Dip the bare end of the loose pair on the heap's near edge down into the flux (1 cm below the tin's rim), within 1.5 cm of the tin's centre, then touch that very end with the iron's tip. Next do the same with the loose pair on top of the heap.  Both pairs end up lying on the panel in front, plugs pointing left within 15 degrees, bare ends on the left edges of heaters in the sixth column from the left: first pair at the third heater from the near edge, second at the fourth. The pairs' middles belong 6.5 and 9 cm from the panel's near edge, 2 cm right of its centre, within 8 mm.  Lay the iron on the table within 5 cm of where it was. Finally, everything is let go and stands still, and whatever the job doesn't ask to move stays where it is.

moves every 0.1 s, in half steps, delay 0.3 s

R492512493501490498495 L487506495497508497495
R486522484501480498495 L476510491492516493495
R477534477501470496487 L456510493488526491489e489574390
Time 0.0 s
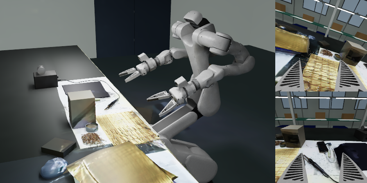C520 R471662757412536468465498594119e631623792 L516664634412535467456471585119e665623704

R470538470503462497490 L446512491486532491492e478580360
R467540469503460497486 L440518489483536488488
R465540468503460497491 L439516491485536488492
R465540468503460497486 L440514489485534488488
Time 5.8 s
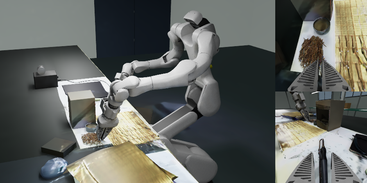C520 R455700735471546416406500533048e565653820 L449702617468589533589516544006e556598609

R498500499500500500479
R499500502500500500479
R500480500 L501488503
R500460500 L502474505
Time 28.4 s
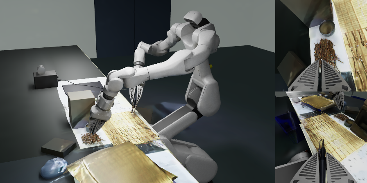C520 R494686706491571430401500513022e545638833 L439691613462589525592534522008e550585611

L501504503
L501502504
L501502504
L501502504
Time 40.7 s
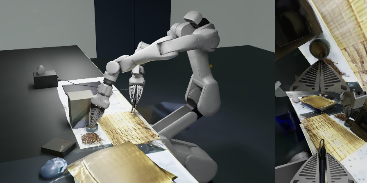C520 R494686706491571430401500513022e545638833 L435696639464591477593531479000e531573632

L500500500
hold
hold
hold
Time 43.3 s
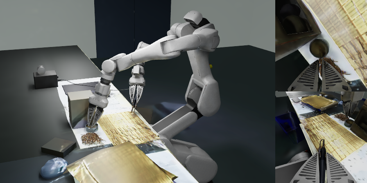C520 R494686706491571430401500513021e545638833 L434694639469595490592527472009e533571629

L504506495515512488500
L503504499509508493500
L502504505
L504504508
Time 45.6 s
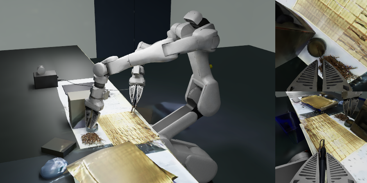C520 R494686706491571430401500513021e545638833 L433695637476597506584524451016e530576632

L501504492
L501502492
L501502492
L501502492
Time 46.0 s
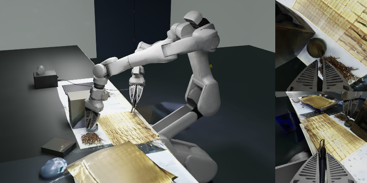C520 R494686706491571430401500513021e545638833 L432697637476597506584524451016e530577633

L499502496
hold
hold
hold
L500500500500500500484
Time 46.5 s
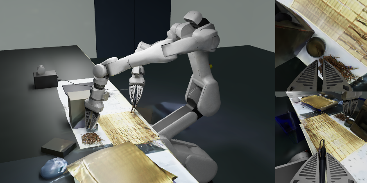C520 R494686706491571430401500513021e545638833 L432697636476597505584523451016e530577633

L500500500500500500484
L500500500500500500495
L500500500500500500495
L500500500500500500495
hold
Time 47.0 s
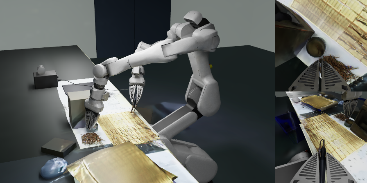C520 R494686706491571430401500513021e545638833 L432697636476597505584524451005e530577633

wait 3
L500492500
L500486500
L502478501
L503472499
L503468499
L503466499
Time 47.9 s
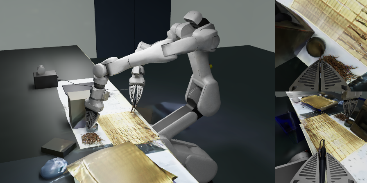C520 R494686706491571430401500513021e545638833 L433696636476597505584523450003e530576632

L500476500
L497486501
L497492503
L497492503
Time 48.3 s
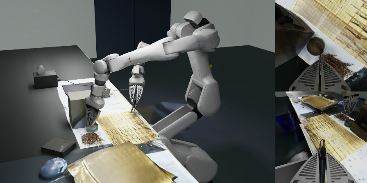C520 R494686706491571430401500513021e545638833 L434692636476597504583523449003e532573630

L497494503
L499494504
L497496501
hold
hold
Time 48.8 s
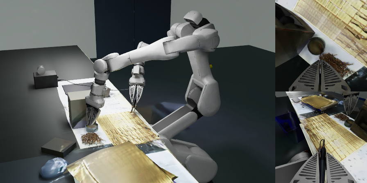C520 R494686706491571430401500513021e545638833 L434691636476597504583523450003e532572630

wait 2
L525494501
L552488502
L569490504501488496497
L569492508504476495497
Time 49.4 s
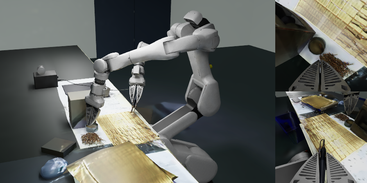C520 R494686706491571430401500513021e545638833 L434690636476597505584523450003e533572629

L546498508503482497497
L543502511502480494497
L552506521503470491497
Re490490505 L559506526506464489497
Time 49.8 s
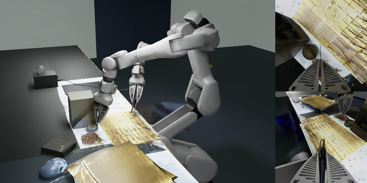C520 R494686706491571430401500513021e545638833 L446689639477597505588522459003e541567620

Re490490505 L559506526506464489497
L557506525504464489497
L559506526504464489497
L558506527506466489497
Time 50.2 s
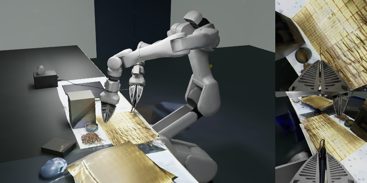C520 R494686706491571430401500513021e545637834 L456690643483598504596518479003e544566618

L558506527506466489497
L559510526504464489497
L561512526504464489497
L563516527503466491497
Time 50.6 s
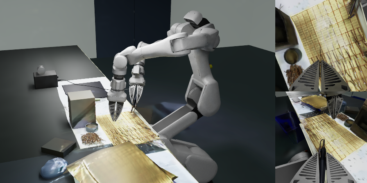C520 R494686706491571430401500513021e544637834 L468690649490599504599510504003e545566617

Re490492505 L563520525503468491497
R493508491e482494498 L557534519503478492497
R486514486 L546542513502490494497
R479508486 L536540511
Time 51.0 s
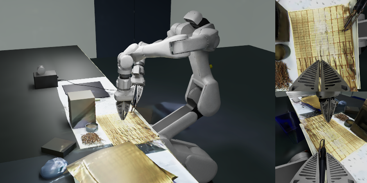C520 R494686706491571430401500513021e544637834 L479691655495600506596503529003e545568616

R474506484 L525532507
R475510482 L519526505
R474506484 L516522504
R479500488 L509516503
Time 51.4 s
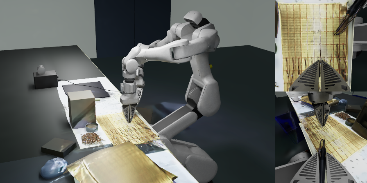C520 R493689704492571430401501512021e542637833 L486698658497600507593500536003e546573614

R482500491 L506510502e496492505
R484502492 L504508501e496486505
R484504490 L494502500
R486502491 L493502502
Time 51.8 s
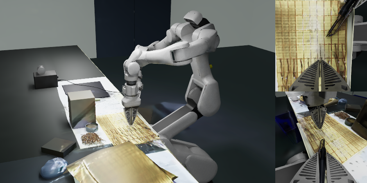C520 R491691702492571430401501513021e539638831 L489701659498600507593499536003e546575614

R486502491 L497506501
R486502491 L499506502
R489500494 L499506502
R492496497 L501504503e496490505
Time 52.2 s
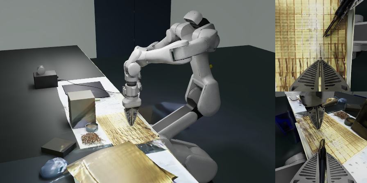C520 R489693701492571430401501513021e538639830 L489702659498600507593500536003e546574614

R496498499 L501504503e496490505
R496498499 L493498502
R496498499 L496500501
R496498499
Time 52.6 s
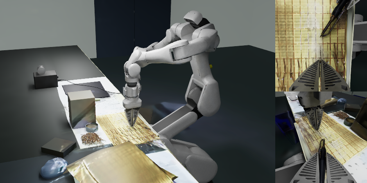C520 R488693700491571430401501513021e538640829 L490703659498600507593499536003e545573615

hold
hold
hold
hold
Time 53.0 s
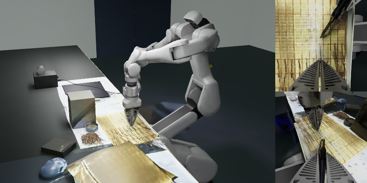C520 R488693700491571430401500513021e537640829 L489703659498600507593499536003e545573615

hold
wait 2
R505500491
R509500486
R507500488
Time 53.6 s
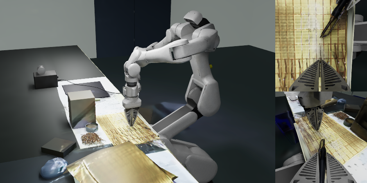C520 R487693700491571430401500513021e537640829 L489703659498600507593499536003e545573615

R506502489
R505504491
R505504493
R502502494
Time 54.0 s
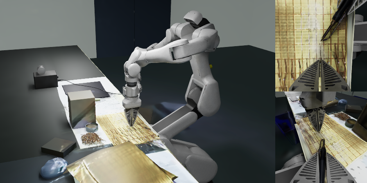C520 R489693697491570430401500513021e537641827 L489703659498600507593499536003e545572615

R501506498
R500510500
R499508502
R499504502e493496502
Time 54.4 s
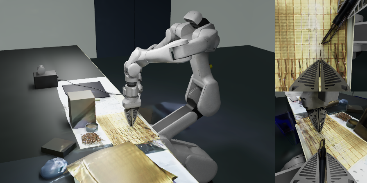C520 R490693695491570430401500512021e537642826 L489703659498600507593499536003e545572615

hold
hold
hold
hold
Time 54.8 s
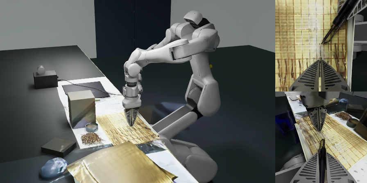C520 R490694695491571430401500512021e537642826 L489703659498600507593500536003e545572615

hold
R496498501
R494496500
R496500501
R496504501
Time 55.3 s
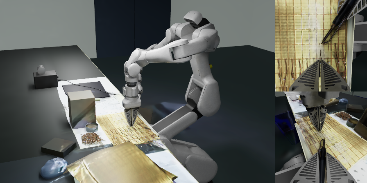C520 R490694695491571430401500513021e537642826 L489703659498600507593500536003e545572615

R497504501
hold
hold
hold
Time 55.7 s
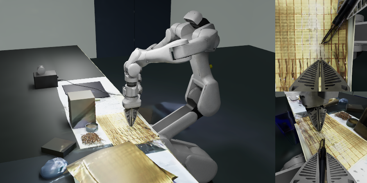C520 R490694695491571430401501513021e536642826 L489703659497600507593500536003e545572615

hold
R495486509
R492472516499502502490
R472478537495506502490 L500500500500498500514
R471498551492508499490 L498500499500498500511
R475510553491506497490 L500500500500498500509
R478516554491506497490 Le496486505
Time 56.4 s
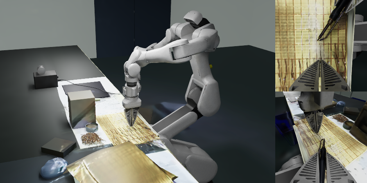C520 R486690697488569429401498514021e537640828 L489703659498600507593500536003e545572615

R468512559489508500490 Le495484507
R467512561489508500490 L492496499
R486514538494504498490 L496498501
R482512538494506498490 L496486499
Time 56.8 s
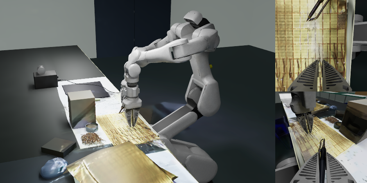C520 R477688707484564425402498520021e545635836 L490703659498600507593499537012e545572615

R464502547489508500490 L494470498
R457504559487508500490 L494462498
R478506537492506499490 L499476497
R474504537494506500490 L500474489505500504500e520468490
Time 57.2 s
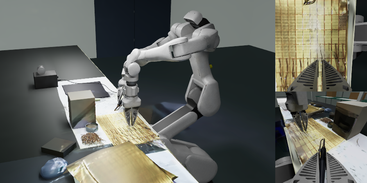C520 R470689716480559422403498524021e552633839 L488701659497600507593500537012e545570616

R462500546489506500490 L501466479509498505500e543466475
R451500559489510502490 L491452471511496510500
R469500538493506502490 L497470480506498506500
R476514532493504502490 L501480467513496511500
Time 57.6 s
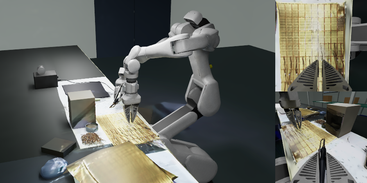C520 R464689725476554419404499528021e557634839 L488696657497600509593500537012e548566614

R473522533491506501490e511524483 L504484459519496513500
R475522529493506502490 L504484459517494512500
R485518512 L501484467515496512500
R496520501 L503486469516496510500
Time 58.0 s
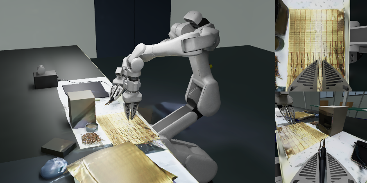C520 R457691733472549417405499532021e559636838 L488690652490598517592503538012e559563608

R499518497 L504488472514496509500
R499514497 L501492475512496509500
R499510497 L500494481508496507500
R501506498 L502496484507498505500
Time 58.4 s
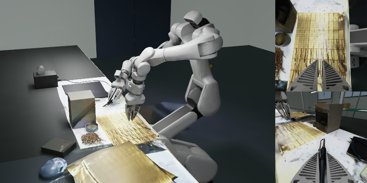C520 R454696736470547417406499534021e560639835 L488687646483595527591505541012e573565602

R501504498 L502496488507498505500
R501504498 L500496487505498504500
R501504498 L500496487505498504500
R501504496 L500496489505498504500
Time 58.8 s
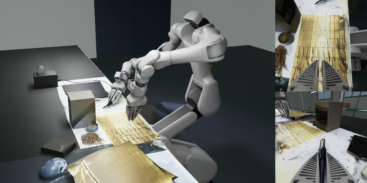C520 R454699736470547417406499534021e560640835 L488686643478592533590506543012e581567600

R501504496 L500498489505498504500
L500500494
hold
hold
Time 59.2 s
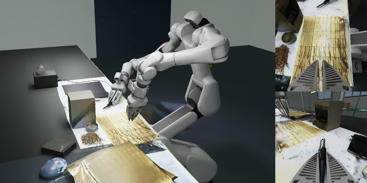C520 R454700736470547417406499534021e560640834 L488685641476591535590507544012e584568599

hold
hold
hold
hold
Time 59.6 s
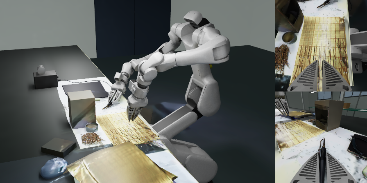C520 R454700736470547417406499534021e560640834 L489685640475590536590507544012e585569599

hold
R500500500498500499536
R500500500498500499536
R500500500500500500531
R502500501500500500507
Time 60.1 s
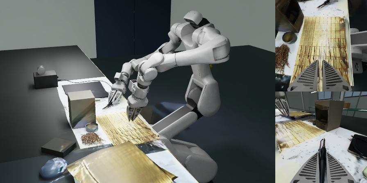C520 R454700736470546417406499534023e560641834 L489685640475590536590507544012e585569599

hold
hold
hold
R502476505
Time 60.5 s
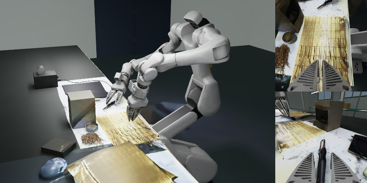C520 R454700735470546416406499534055e560641834 L489685640475590536590507544012e585569599

R503452510
R512438526
R523436542
R529448542
R529464536502500494500
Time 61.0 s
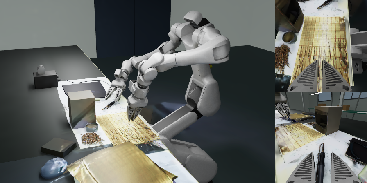C520 R453692737469545416406498534056e561638836 L489685640475590536590507544012e585569599

R520484522
R512502509
R506506502
hold
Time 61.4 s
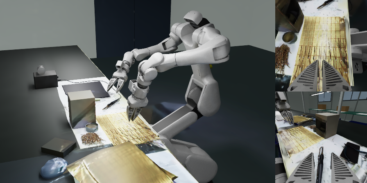C520 R456680744469546416406498534056e565632841 L489685640475590536590507544012e585569599

hold
hold
hold
hold
hold
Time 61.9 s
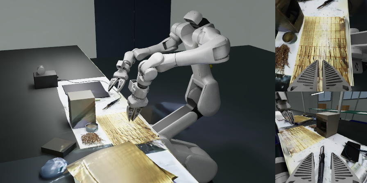C520 R457681745470546417406499534056e565632841 L489685640475590536590507544012e585569599

hold
hold
hold
hold
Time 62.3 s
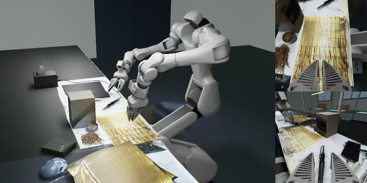C520 R458681745470546417406500534056e566632841 L489685640475590536590507544012e585569599

hold
hold
hold
hold
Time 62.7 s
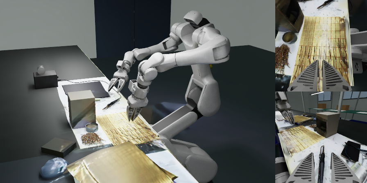C520 R458681745470546417406500534056e566632841 L489685640475590536590507544012e585569599

done
